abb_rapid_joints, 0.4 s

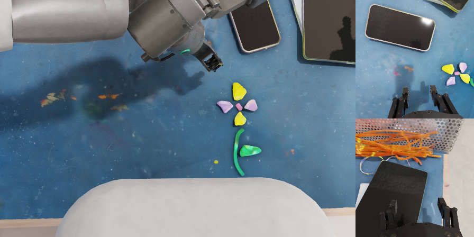R joints -5 16 23 -115 -9 54 48, 474 -324 112, 79 23 -57, 27 -96 -1, 72. L joints -106 22 118 -107 -134 43 31, 359 2 86, 15 -21 -97, -81 -59 1, 39. Camera 125 10 858, 15 5 -99, 2 -100 -4
T_ROB_R: MoveAbsJ [-5.1,15.8,23.2,-114.8,-9.5,54.5,47.9], vmax, fine, tool0;
T_ROB_R: g_MoveTo 72.4;
T_ROB_L: MoveAbsJ [-106.4,22.3,118.3,-107.4,-133.5,43.2,31.2], vmax, fine, tool0;
T_ROB_L: g_MoveTo 39.4;

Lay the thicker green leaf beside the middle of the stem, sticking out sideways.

T_ROB_L: MoveAbsJ [-106.4,22.3,118.3,-107.1,-133.5,43.3,31.2], vmax, fine, tool0;
T_ROB_L: g_MoveTo 41.0;
